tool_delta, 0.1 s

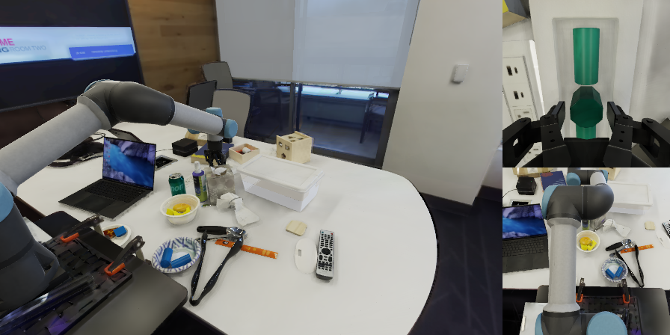R -203 589 1154, -6 99 -9, 80 0 -60, 50. Camera 641, -2 45 89, 100 4 0

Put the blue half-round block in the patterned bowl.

R500500497500500500501
